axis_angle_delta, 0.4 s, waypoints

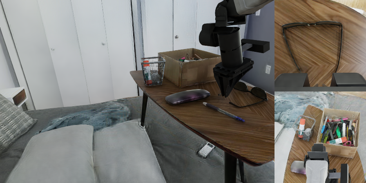R 388 42 41, 2 -31 -95, -100 -6 0, 9. Camera -58 474 304, 88 -26 -39, -31 -95 -6

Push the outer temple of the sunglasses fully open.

position: -0.7 -0.1 -2.1; rotation: -0.11 0.95 -0.28 1.2; gripper: 0.9
